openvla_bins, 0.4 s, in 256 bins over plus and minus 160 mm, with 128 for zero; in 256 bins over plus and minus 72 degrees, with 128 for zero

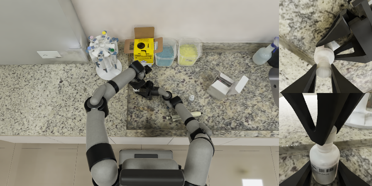R -13 -20 1304, -97 -9 24, 16 -93 33, 37. L -21 -42 1248, 2 35 94, 68 68 -27, 22. Camera 1242, -1 -35 -94

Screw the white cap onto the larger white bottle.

128 128 128 128 128 128 78 129 129 130 129 138 156 32
